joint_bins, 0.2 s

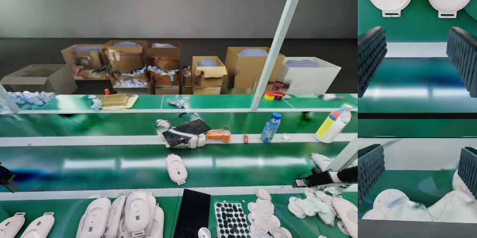R joints -21 -10 -105 86 47 6, 489 -565 69, 38 1 -93, 1 -100 0, 62. L joints -11 -7 -96 90 -101 -1, 389 608 209, -1 0 -100, -3 100 0, 51. Torso joints 243. Base. Camera 108 0 736, 79 0 -61, 0 -100 1

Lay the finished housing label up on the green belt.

109 101 131 164 102 97 186 128 128 128 128 128 128 159 128 128 128 128
